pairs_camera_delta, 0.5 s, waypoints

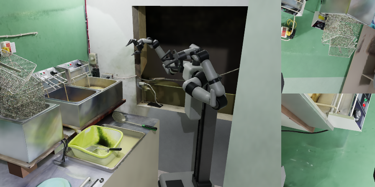R -93 -368 2107, -82 56 -7, -49 -77 -42, 89. L 149 -191 1539, -94 35 1, 21 59 -78, 89. Camera 760, 0 -94 -34

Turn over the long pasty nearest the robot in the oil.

R: position x=-70 y=+55 z=-42 rotation rx=-18.1 ry=+7.9 rz=-11.5
